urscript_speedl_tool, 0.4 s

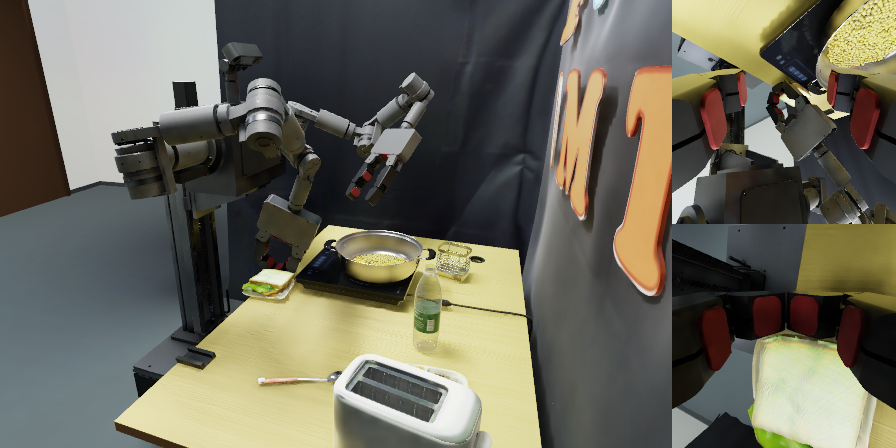R -221 642 1284, -33 89 31, 90 40 -17, 1. L 90 421 1431, -54 73 -41, 47 -15 -87, 106. Camera 652, 0 34 94, 100 0 0

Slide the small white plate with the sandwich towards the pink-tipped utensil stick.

speedl(in_tool([-0.160, -0.071, -0.009, 0.24, -0.34, -0.66]), a=5) # right
rq_move(255) # right
speedl(in_tool([0.000, 0.000, 0.000, 0.00, 0.00, 0.00]), a=5) # left
rq_move(0) # left
